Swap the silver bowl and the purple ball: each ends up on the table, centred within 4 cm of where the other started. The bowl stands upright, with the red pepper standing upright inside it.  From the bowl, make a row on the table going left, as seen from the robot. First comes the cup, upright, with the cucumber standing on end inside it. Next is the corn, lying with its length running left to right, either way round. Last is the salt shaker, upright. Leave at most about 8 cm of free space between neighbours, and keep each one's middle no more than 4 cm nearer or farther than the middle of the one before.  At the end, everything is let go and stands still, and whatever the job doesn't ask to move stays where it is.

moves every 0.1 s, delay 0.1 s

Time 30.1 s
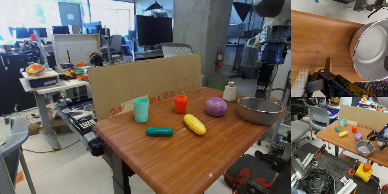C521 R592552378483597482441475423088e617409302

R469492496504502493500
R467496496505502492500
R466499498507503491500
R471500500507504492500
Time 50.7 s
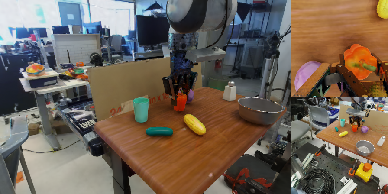C521 R529555383499600501421500439047e588423304

R506472491
R507484490
R508493490
R508496489
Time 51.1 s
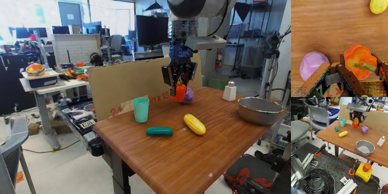C521 R528549383499600501421500439047e589420302

R507496491
R505494494
R503494496
R502496499
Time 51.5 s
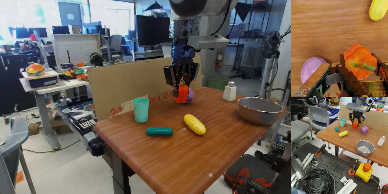C521 R530548381500600499420499439047e590419301

hold
hold
R500502501
R499502501
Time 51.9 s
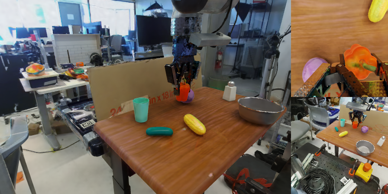C521 R531547381500600499420499440047e591418300

R498502501
R498502501
R498502501
R498502501
R498502502
R499502502
R499502502
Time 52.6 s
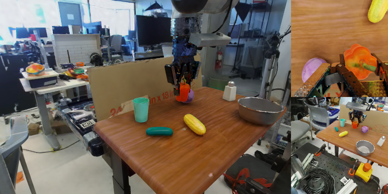C521 R531548381500600499420500439047e590418300

R499502502
R499502502
R499501502
R498501502
R498500502
R498500502
R498500502
R506498500
R514497498
R528494494
R540492489
